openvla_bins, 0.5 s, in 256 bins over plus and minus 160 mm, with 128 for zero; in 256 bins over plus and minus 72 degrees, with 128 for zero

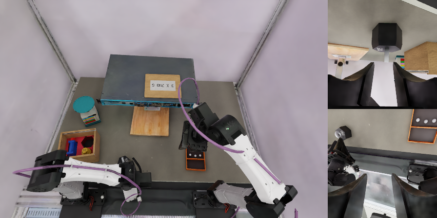R 91 152 732, -32 27 91, 94 24 26, 46. L -185 268 876, -18 12 98, -93 32 -21, 36. Camera 964, 3 -57 -82

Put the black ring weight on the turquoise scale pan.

128 128 128 128 128 128 134 128 128 128 128 128 129 101
